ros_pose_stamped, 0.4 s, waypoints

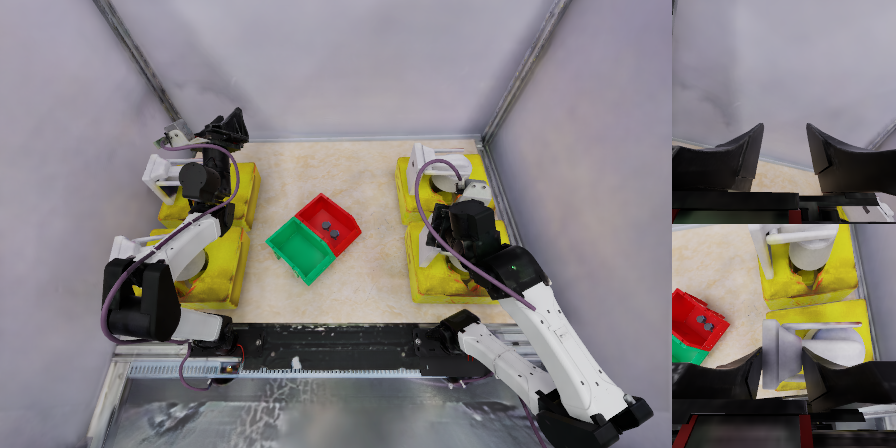R 224 -264 228, 80 -6 -59, -12 -99 -6, 55. L 458 253 386, 89 6 46, -20 -85 49, 63. Camera -111 -23 857, 49 3 -87, 0 -100 -3
right_pose: {position: {x: 0.2241, y: -0.2645, z: 0.2280}, orientation: {x: 0.890, y: -0.066, z: 0.451, w: 0.003}}
right_gripper: {position: 0.0554}
left_pose: {position: {x: 0.4577, y: 0.2533, z: 0.3861}, orientation: {x: 0.495, y: 0.164, z: 0.825, w: 0.218}}
left_gripper: {position: 0.0630}

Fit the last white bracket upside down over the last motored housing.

right_pose: {position: {x: 0.2275, y: -0.2637, z: 0.2200}, orientation: {x: 0.898, y: -0.065, z: 0.435, w: 0.016}}
right_gripper: {position: 0.0152}
left_pose: {position: {x: 0.4577, y: 0.2531, z: 0.3861}, orientation: {x: 0.495, y: 0.164, z: 0.825, w: 0.218}}
left_gripper: {position: 0.0634}
